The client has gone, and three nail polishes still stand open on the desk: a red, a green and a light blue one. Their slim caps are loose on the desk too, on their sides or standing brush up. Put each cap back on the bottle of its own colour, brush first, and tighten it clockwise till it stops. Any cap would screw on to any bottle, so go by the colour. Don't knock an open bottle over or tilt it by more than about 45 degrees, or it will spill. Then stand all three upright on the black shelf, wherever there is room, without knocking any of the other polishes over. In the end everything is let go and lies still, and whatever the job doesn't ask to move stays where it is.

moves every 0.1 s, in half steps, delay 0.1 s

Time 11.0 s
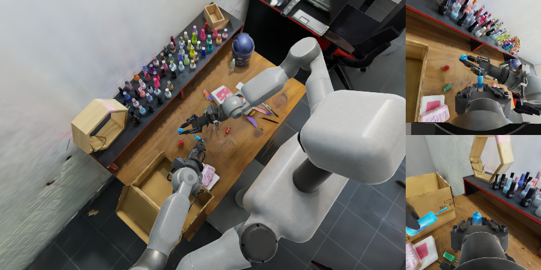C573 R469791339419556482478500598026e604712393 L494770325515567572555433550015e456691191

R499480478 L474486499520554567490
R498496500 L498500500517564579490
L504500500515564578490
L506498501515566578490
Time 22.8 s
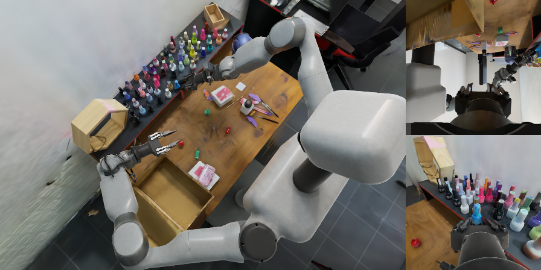C573 R464790401417555497498501600026e577672389 L474748324588517545455500589045e449693219

R498504500500500500512
R500502500500500500510
hold
hold
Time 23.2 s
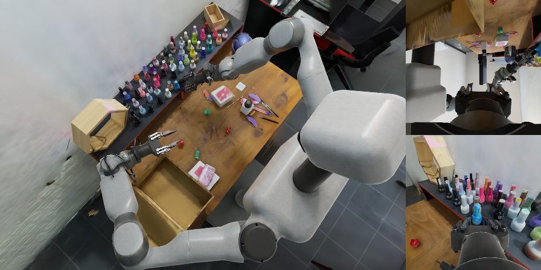C573 R463790400416555497497501600037e577672389 L474748324588517545455500589045e449693219

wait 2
R524484501
R548466502
R574440507
R585424510e606438503
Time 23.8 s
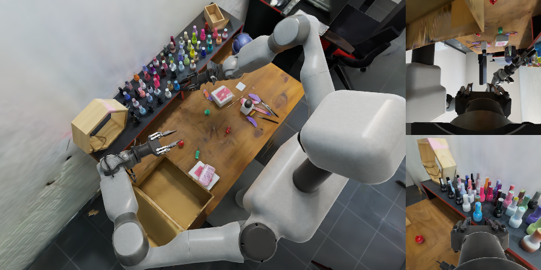C573 R469787400417555497497501600037e582668389 L474748324588517545455500589045e449693219

R591416499500502502515e618436494
R592414487498504502515
R556446487498502502510
R516474498
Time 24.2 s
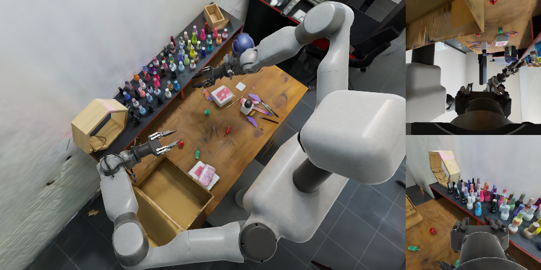C573 R486773399417556497497501600050e600656388 L474748324588517545455500589045e449693219

R502496500
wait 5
L501500504e500502502
L504498515498496498500e500500504
L508496529497492494500e499500508
